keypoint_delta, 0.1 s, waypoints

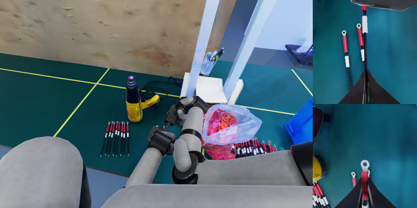R 85 619 502, -31 86 42, 80 47 -38, 7. L 35 614 395, 8 80 60, 88 22 -41, 3. Base. Camera 690, 1 71 70, 100 -2 0

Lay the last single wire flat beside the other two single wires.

R501501499504501499492495505 L501502500526505489478495511 B500500500
